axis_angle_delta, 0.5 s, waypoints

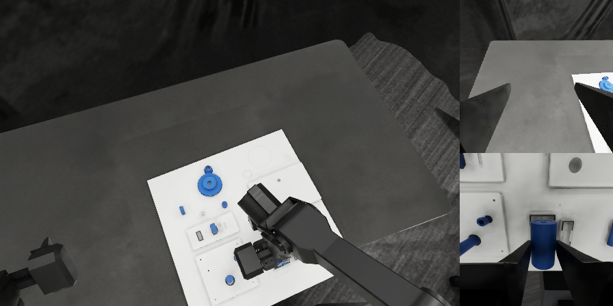R 237 -160 59, 2 0 -100, 4 -100 0, 29. L 353 248 281, 75 -1 -66, -2 -100 0, 86. Camera 169 -34 789, 40 -14 -90, -36 -93 -1

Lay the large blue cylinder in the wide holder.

right position: 0.2 -0.1 -0.6; rotation: -0.06 0.74 -0.67 0.8; gripper: 0.0
left position: 0.0 0.0 0.0; rotation: 0.55 -0.64 -0.54 0.1
